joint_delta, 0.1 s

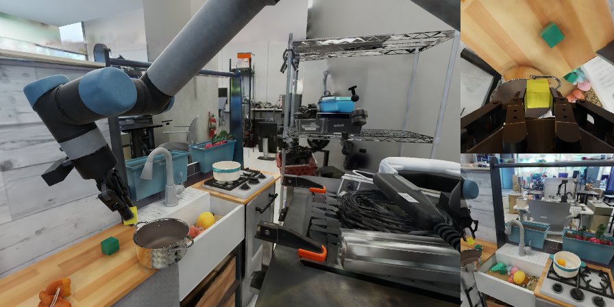R joints -176 -36 74 -114 -107 -39, 685 118 124, -21 -30 -93, 71 -70 6, 28. Camera 260 453 373, 41 -88 -23, -91 -42 0

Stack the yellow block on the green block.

R521591391480475286473
